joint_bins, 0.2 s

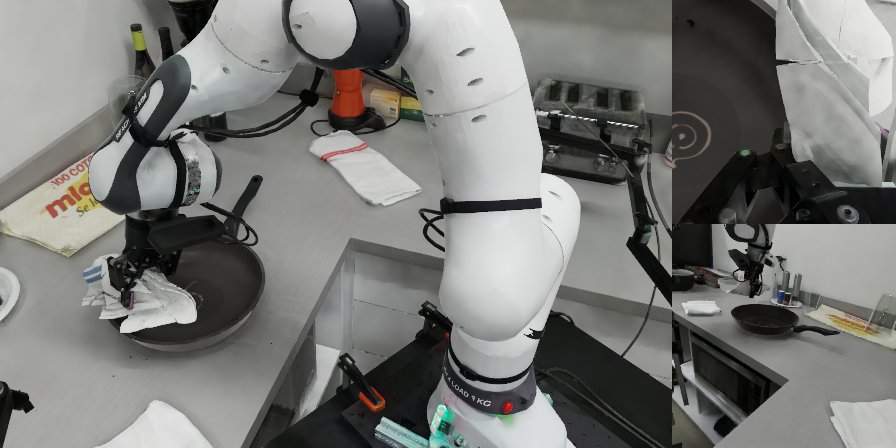R joints 18 24 8 -124 30 149 -13, 501 293 357, -7 33 -94, -19 92 33, 55. Camera -261 488 1088, 60 -50 -62, -64 -77 0

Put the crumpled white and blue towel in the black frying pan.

119 132 125 137 122 115 111 48
